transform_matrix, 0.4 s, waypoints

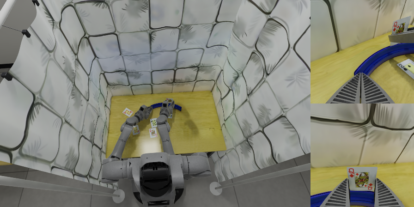R 628 -158 86, 81 -31 -50, -26 -95 16, 60. L 607 12 36, 67 -50 -55, -60 -80 0, 0. Camera -147 -12 1447, 49 -1 -87, -6 -100 -3
right matrix: 0.523 -0.258 0.813 0.628 0.006 -0.952 -0.306 -0.158 0.853 0.164 -0.496 0.086; gripper: 0.060
left matrix: 0.435 -0.603 0.668 0.607 -0.332 -0.797 -0.504 0.012 0.837 -0.003 -0.548 0.036; gripper: 0.000

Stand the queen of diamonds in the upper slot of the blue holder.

right matrix: 0.521 -0.257 0.814 0.629 0.015 -0.951 -0.310 -0.160 0.853 0.174 -0.491 0.079; gripper: 0.050
left matrix: 0.442 -0.602 0.665 0.605 -0.335 -0.798 -0.500 0.014 0.832 -0.002 -0.555 0.032
